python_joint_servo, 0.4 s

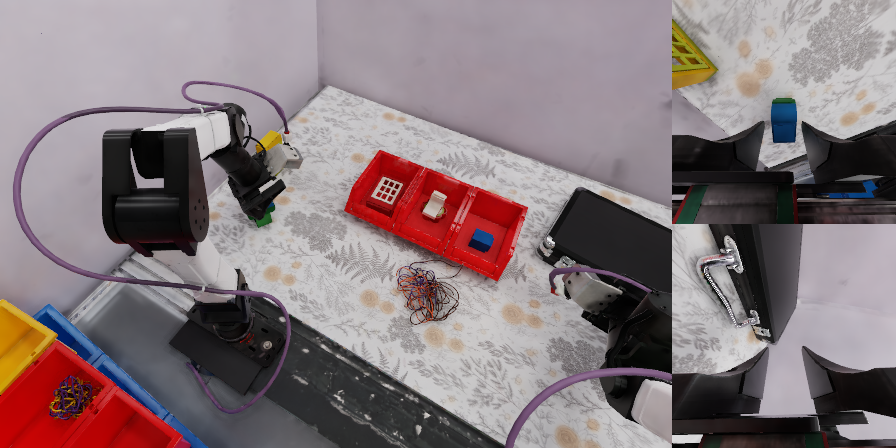R joints 7 80 23 33 15 -83, 372 -342 113, 91 -17 -38, 37 -7 93, 51. L joints 31 85 54 -50 18 62, 236 420 63, 30 -19 -94, -54 -84 -1, 61. Camera -118 8 706, 50 29 -81, 50 -86 0
right.servo_j([0.121, 1.393, 0.401, 0.575, 0.270, -1.454])
right.gripper.move(0.051)
left.servo_j([0.550, 1.483, 0.944, -0.868, 0.319, 1.089])
left.gripper.move(0.061)

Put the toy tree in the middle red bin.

right.gripper.move(0.050)
left.servo_j([0.536, 1.489, 0.943, -0.859, 0.304, 1.068])
left.gripper.move(0.062)
